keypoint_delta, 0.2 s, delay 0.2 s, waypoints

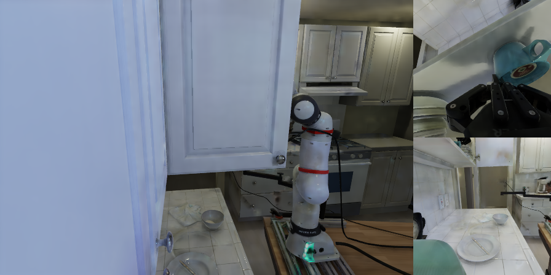R -243 212 997, -62 78 4, -32 -21 -92, 5. Camera 770, 0 25 97, 100 0 0

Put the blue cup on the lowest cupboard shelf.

R500500501507504519493495479
